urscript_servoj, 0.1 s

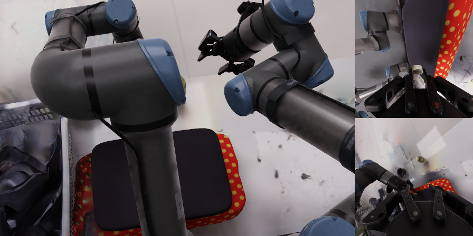R joints -66 -83 -124 -35 105 56, 484 -84 417, 30 41 -86, -41 -76 -50, 60. L joints -87 -127 -82 -121 77 -87, 431 52 288, -84 -27 -48, 51 -5 -86, 31. Camera -125 100 1213, 50 -8 -86, -16 -99 0
servoj([-1.1555, -1.4488, -2.1677, -0.6191, 1.8294, 0.9808]) # right
rq_move(82) # right
servoj([-1.5230, -2.2251, -1.4391, -2.1112, 1.3389, -1.5125]) # left
rq_move(166) # left

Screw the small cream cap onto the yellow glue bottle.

servoj([-1.1778, -1.4925, -2.1972, -0.5089, 1.8784, 0.9956]) # right
rq_move(81) # right
servoj([-1.5099, -2.2770, -1.3832, -2.1695, 1.3015, -1.6582]) # left
rq_move(255) # left
